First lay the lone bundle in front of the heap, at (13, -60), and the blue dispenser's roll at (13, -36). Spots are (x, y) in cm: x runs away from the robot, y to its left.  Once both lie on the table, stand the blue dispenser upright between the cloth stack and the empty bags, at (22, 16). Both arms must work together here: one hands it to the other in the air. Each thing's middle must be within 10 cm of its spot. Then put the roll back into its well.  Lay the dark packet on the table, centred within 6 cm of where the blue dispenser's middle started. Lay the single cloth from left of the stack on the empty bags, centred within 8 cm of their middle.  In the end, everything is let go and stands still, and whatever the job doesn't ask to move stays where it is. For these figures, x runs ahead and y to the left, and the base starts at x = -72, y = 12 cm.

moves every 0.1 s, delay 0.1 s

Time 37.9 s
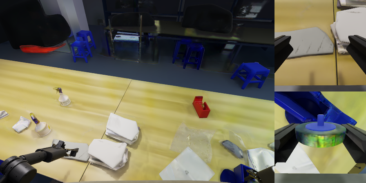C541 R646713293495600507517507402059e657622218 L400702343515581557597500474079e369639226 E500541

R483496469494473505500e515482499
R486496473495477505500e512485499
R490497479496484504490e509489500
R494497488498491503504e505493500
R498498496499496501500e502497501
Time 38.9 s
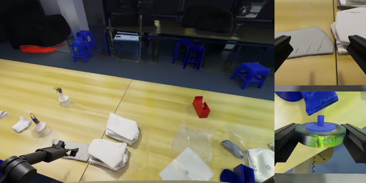C541 R638711278486599493558502418059e664614217 L400702343515581557597500474079e369639226 E500541

R502512495502493499500e496502493
R502523489503487497500e492505489
R501531484504482496500e489506484
R500534480504478496500e487506481
R499534478504476496500e486506480
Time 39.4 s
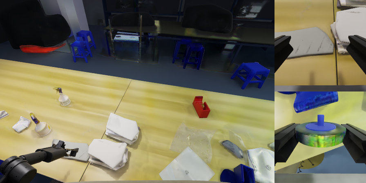C541 R639724272493600496579503439059e660615211 L400702343515581557597500474079e369639226 E500541

R496532478504476496500e486505480
R494527480503477497500e487504483
R494519484502482498500e490502487
R495511490501490499500e494501492
R498504496501496499500e497500496
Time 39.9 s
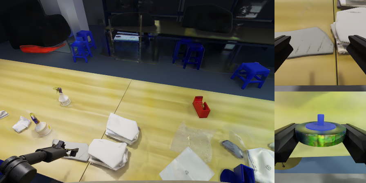C541 R637736263499600500596501471059e655617203 L400702343515581557597500474079e369639226 E500541

hold
R500500500500500500490
hold
R500499500500500500504
R500505500
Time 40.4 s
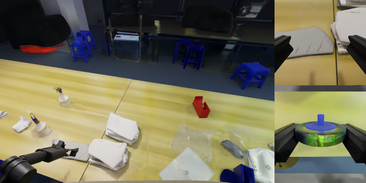C541 R637737263500600500596500472059e654618203 L400702343515581557597500474079e369639226 E500541

R500512500
R499513501
R499509501
R499506501
R500505500500501501490
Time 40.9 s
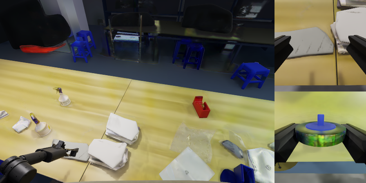C541 R637742263500600500596500472059e652620203 L400702343515581557597500474079e369639226 E500541

R500502501500501501518
R499500501500500500518
R500499500500500500515
R500499500500500500506
hold
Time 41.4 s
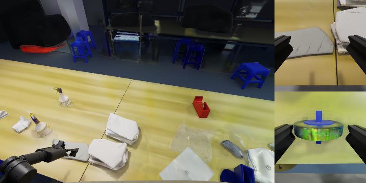C541 R637743263499600500596501471074e651621203 L400702343515581557597500474079e369639226 E500541

hold
hold
R500495500
R500490500
R500487500
R500486499
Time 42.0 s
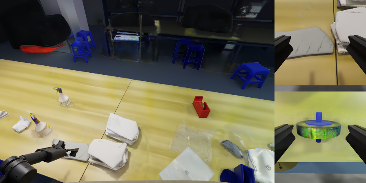C541 R637739263499600501596501472074e653619203 L400702343515581557597500474079e369639226 E500541

R501486499
R501486500
R500486500
R500486499
R501486499
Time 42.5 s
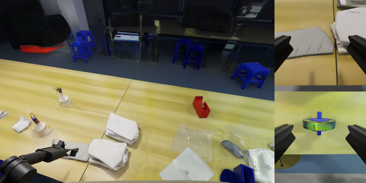C541 R637732263499600501596501472074e656615202 L400702343515581557597500474079e369639226 E500541

R501486500
R500491500
R500497499
hold
hold
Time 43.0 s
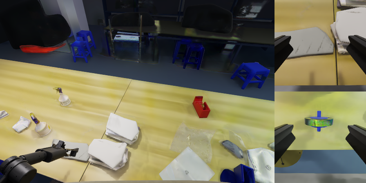C541 R637728263499600500596501472074e658613201 L400702343515581557597500474079e369639226 E500541

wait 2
R501496507501501501500e499501500
R505488524505503502500e496503496
R510477540510505503500e492505492
R515470545513506504500e491504489
R518469539512506503500e492503489
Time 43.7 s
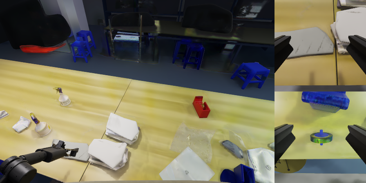C541 R640721276496599511594507467074e656614200 L400702343515581557597500474079e369639226 E500541

R515478525508504501500e495502494
R506491510503502500500e498501497
R500498502
hold
hold
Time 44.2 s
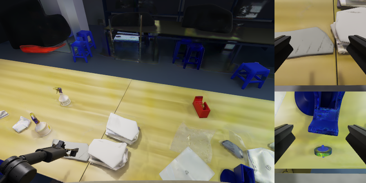C541 R645714284495598521592512464074e653616197 L400702343515581557597500474079e369639226 E500541

hold
R502501503502500500500e496502496
R506504511507502498500e484509490
R510508519511504495500e469517485
R513510523514505492500e455524483
R513509525516506490500e444526483
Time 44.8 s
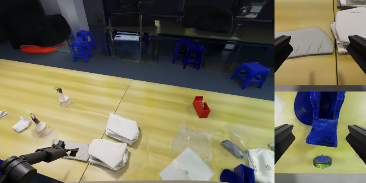C541 R648716290501595532592512462074e644621193 L400702343515581557597500474079e369639226 E500541

R512507522515506489500e438525487
R510504517513505488500e436522493
R505502512510504489500e442517497
R502501508506504492500e455512501
R500500505503503495500e472506502
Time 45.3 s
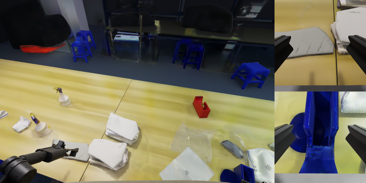C541 R653719300523582552590502456074e615632188 L400702343515581557597500474079e369639226 E500541

R499500502e489502501
hold
hold
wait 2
R503503504501500501500
R506507508501501501500
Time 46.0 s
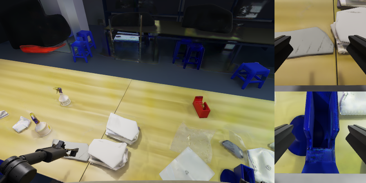C541 R653720301527580553589501455074e609633189 L400702343515581557597500474079e369639226 E500541

R504504507
R502506505
R503511505
R503512505e496505509
R503511505e496505509
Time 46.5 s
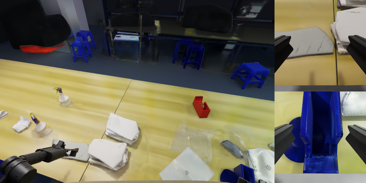C541 R656725304527580554589501454074e610636193 L400702343515581557597500474079e369639226 E500541

R502512506
R502512506
R502510505
R501506503
R501504502
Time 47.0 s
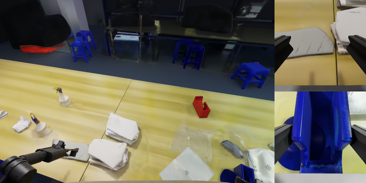C541 R656731306527580554589501454074e610638197 L400702343515581557597500474079e369639226 E500541

R501502501
hold
R500499500500501500460
R500500500500501500460
R500500500500500500460
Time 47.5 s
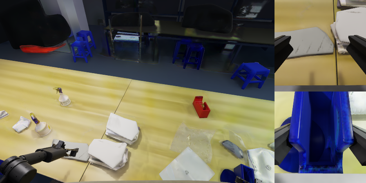C541 R657731307527580554589501454066e610638198 L400702343515581557597500474079e369639226 E500541

R500499500500500500460
R500500500500500500460
R500499500500500500460
R500493500
R500488500
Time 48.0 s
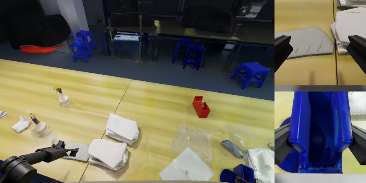C541 R656731306527580553589501454065e610638197 L400702343515581557597500474079e369639226 E500541

R500486500
R501485500
R501490500
R500490501
R500487500
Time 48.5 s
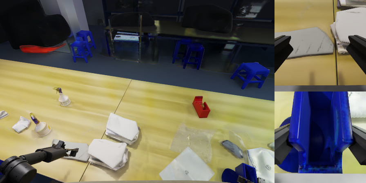C541 R656725306527581553589501454065e610637196 L400702343515581557597500474079e369639226 E500541

R501485500
R501485500
R500485500
R500485501
R501486501
